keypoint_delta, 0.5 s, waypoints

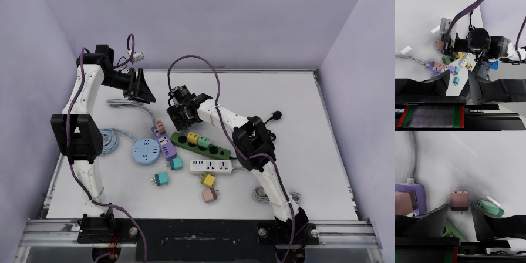R -55 912 600, -28 86 43, 83 0 55, 61. L -173 722 581, 85 52 11, 51 -74 -45, 52. Camera 934, -1 85 52, 100 1 0

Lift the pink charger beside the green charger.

R500499500504501503496501499 L500499500498505503502498498
